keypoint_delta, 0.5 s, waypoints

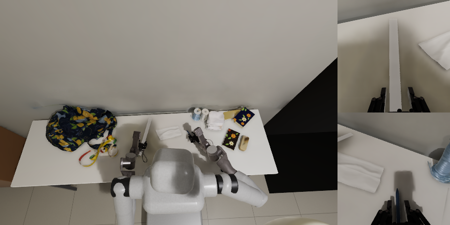R 136 1270 496, -47 53 71, 84 0 55, 22. L -221 1267 436, 16 70 69, 98 -1 -21, 41. Camera 1309, -2 88 47, 100 2 0

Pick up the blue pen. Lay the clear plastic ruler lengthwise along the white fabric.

R496508510504499503496500498 L498512500495501500503501499
